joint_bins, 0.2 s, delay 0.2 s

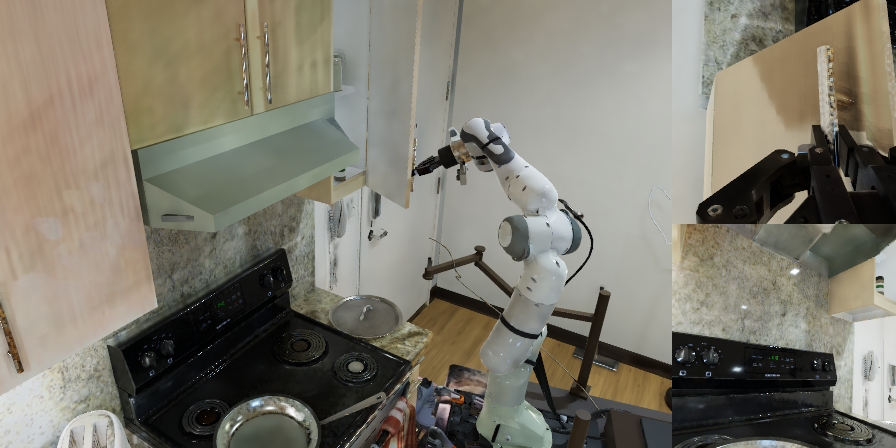R joints -26 -12 -35 -96 51 109 -74, 409 -442 699, 87 9 -49, -8 100 3, 13. Camera 81 1318 1340, 30 -85 -43, -94 -33 0

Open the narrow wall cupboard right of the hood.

106 150 129 151 148 108 125 0
